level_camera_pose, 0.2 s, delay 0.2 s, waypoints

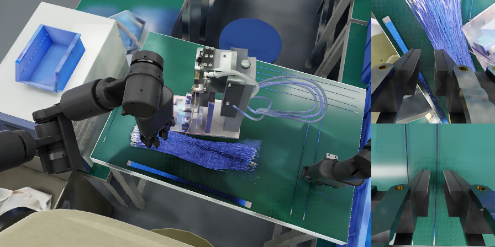R 358 909 251, 8 98 19, 95 -1 -31, 16. L -71 827 338, -1 100 -1, 70 1 71, 16. Camera 938, 0 91 42, 100 0 0
R589727313508598519595499469016 L482707335499600499570501571016

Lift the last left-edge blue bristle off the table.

R589725313507598519595499469018 L483707334499600500571501571018
